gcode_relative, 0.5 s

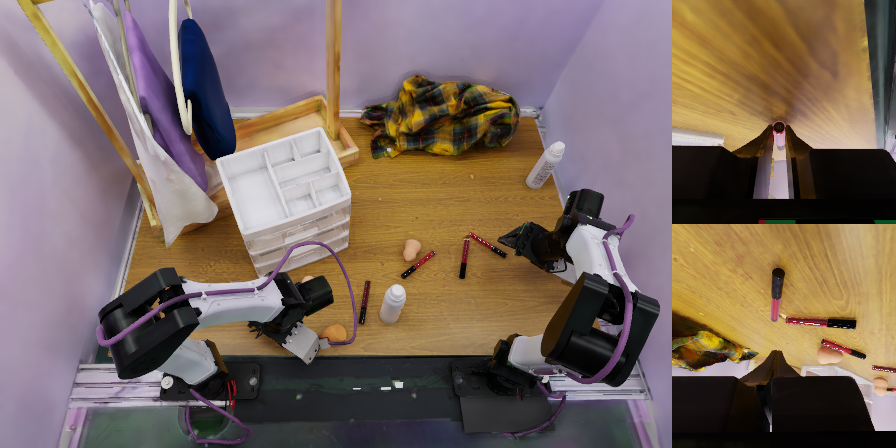R 282 -351 89, 36 14 -92, -82 52 -24, 0. L 138 211 14, 13 23 -96, -84 54 1, 12. Camera -160 45 958, 50 -1 -87, -1 -100 0

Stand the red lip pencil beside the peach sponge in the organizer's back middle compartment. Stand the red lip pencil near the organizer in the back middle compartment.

T1 G91 G1 X-0.4 Y0.2 Z0.7 A-0.1 B0.0 C-0.1 S0.0
T2 G91 G1 X0.3 Y0.8 Z-0.6 A0.1 B0.1 C0.1 S28.0
